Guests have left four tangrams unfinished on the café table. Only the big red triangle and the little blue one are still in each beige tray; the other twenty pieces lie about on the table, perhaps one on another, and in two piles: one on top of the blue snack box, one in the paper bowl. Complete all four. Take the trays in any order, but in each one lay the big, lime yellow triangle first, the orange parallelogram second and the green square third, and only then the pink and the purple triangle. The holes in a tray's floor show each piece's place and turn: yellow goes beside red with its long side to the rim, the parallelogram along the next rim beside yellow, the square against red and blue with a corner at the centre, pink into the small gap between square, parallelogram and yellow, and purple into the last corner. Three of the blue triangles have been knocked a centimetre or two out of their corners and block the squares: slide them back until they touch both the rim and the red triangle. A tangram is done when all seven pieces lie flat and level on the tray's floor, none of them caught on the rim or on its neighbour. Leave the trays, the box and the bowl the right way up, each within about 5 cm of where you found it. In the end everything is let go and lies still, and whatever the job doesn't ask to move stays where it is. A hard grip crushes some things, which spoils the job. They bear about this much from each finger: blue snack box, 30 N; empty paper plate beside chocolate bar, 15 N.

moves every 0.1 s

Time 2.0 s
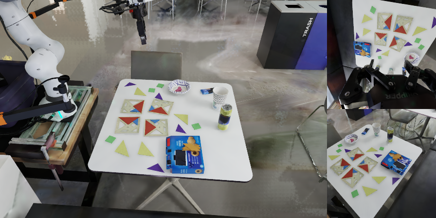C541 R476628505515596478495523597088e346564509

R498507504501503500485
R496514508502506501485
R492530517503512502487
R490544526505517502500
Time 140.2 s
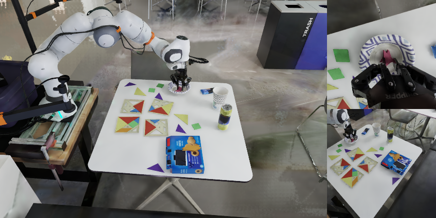C541 R525732559500600500593500463028e429610515

R498500499
R498500499
R498500500
R498500500
R498500500
R498493500
R499486500
R490476490500492499500
R481467480500484497500
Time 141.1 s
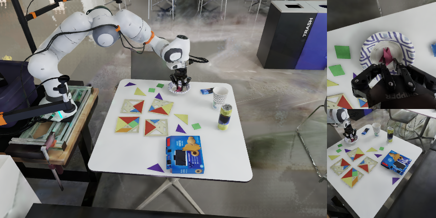C541 R524730557499600499594501467028e428607513

R466467465500474495500
R455469453500467493500
R446476445499463491500
R441482442498461491500
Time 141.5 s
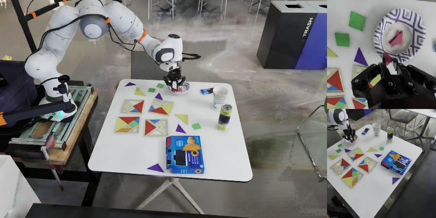C541 R513723543503600500600497499028e419594504

R439487443497460490500
R439488445496459490500
R441489447496459490500
R443488448495459490500
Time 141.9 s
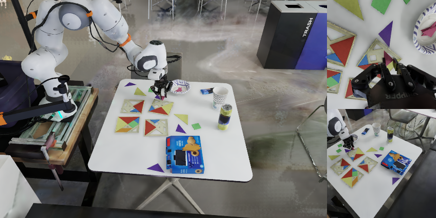C541 R495723524510599500592491539028e407582496

R445487448494459490500
R447487448493459490500
R449487448493459489500
R451487449492459489500
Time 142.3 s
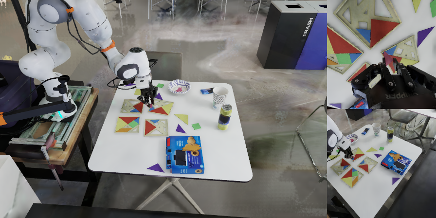C541 R477723507517599500567489573028e395574491

R452488449491459489500
R453489449490459489500
R455494449490459489500
R457498448490460489500
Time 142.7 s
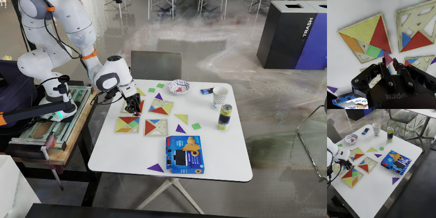C541 R460724489524597499532493595028e387571488

R466506458491466491500
R474513468492470491500e526509514
R488516482493477492500e534512516
R495520488494484494500e539516513
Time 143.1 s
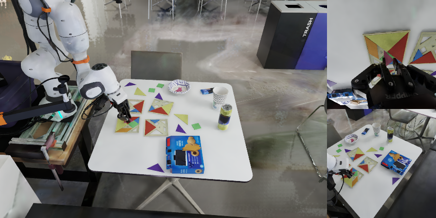C541 R450727481529596501509496600028e388571489

R500517490494489496500
R506511493496492497500
R512503495497494497500
R514498495498496496500
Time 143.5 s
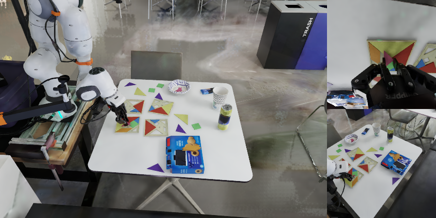C541 R447731480529596500502499600028e394574491

R515497495498498496500
R515497496499498496500
R513499498499499497500
R510500498
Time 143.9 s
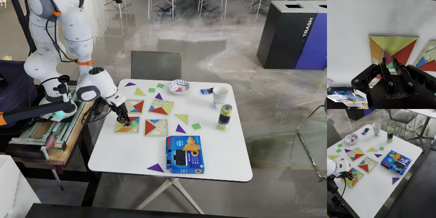C541 R450730479532595500501500600028e395574491

R507501498
R504501499
hold
hold
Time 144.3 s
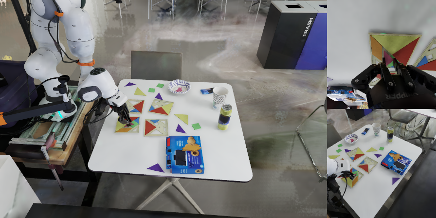C541 R451730478533594499500501600028e396575492

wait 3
R499501500501501502500
R499502500501502503500
R499502500501502503500
R498502500501501503500
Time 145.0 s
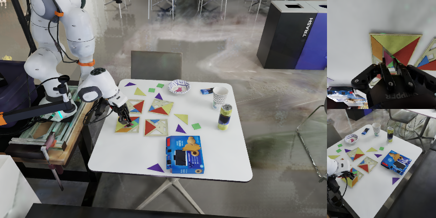C541 R451731478532595499501501600028e396575491

R496502500
R494502499
R493501498
R492501498
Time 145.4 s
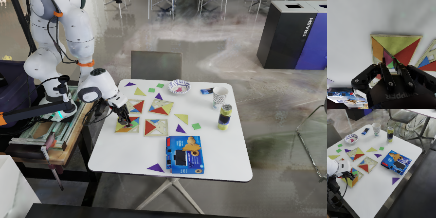C541 R450731477531595499502500600028e396575491

R492501499
R491501499
R492501500
R492501501
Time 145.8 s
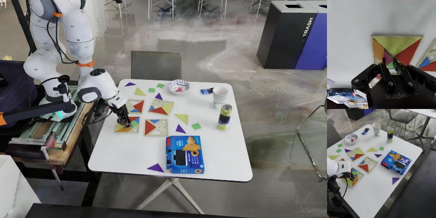C541 R450731477531595499502500600028e396575490

R492501501
R493501501
R493500501
R494500501
R495500500
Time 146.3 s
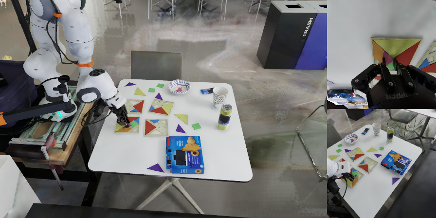C541 R449732477530595500501500600028e396575490

R497499500
R498499500
R498499500
hold
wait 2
